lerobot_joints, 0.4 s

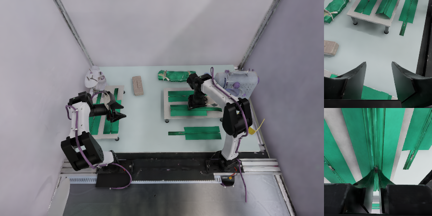R joints 23 108 90 -73 2 114, 322 -133 112, 0 -4 -100, -100 -1 0, 8. L joints 20 77 63 -77 69 91, 247 246 212, 33 -88 -35, -94 -35 1, 54. Camera -183 19 958, 51 2 -86, 0 -100 -2
{"right_j1.pos": 23.3, "right_j2.pos": 108.0, "right_j3.pos": 90.5, "right_j4.pos": -73.3, "right_j5.pos": 1.8, "right_j6.pos": 113.7, "right_grip.pos": 9, "left_j1.pos": 20.4, "left_j2.pos": 77.3, "left_j3.pos": 63.0, "left_j4.pos": -77.5, "left_j5.pos": 68.9, "left_j6.pos": 91.1, "left_grip.pos": 62}

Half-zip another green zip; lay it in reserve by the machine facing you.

{"right_j1.pos": 23.9, "right_j2.pos": 109.4, "right_j3.pos": 90.3, "right_j4.pos": -72.5, "right_j5.pos": 1.9, "right_j6.pos": 114.8, "right_grip.pos": 1, "left_j1.pos": 20.4, "left_j2.pos": 77.3, "left_j3.pos": 63.0, "left_j4.pos": -77.5, "left_j5.pos": 68.9, "left_j6.pos": 91.1, "left_grip.pos": 62}
